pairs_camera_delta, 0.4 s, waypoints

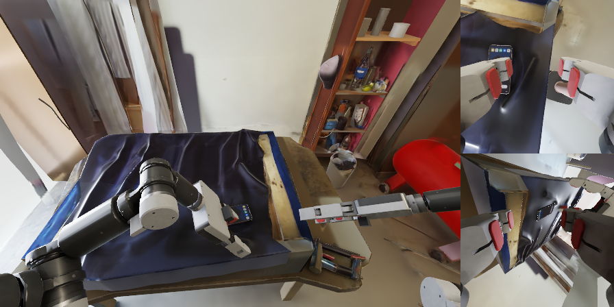R 273 215 676, -75 31 59, -66 -34 -67, 106. L 30 279 686, 43 58 69, 25 66 -71, 106. Base. Camera 986, 1 -75 -66

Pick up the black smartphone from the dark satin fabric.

R: position x=+0 y=+0 z=+0 rotation rx=+0.2 ry=+0.2 rz=+0.1 | L: position x=+0 y=+0 z=+0 rotation rx=-0.1 ry=+0.4 rz=+0.1 grip=+1 | base forward=+18 left=+7 turn_left=+0.0
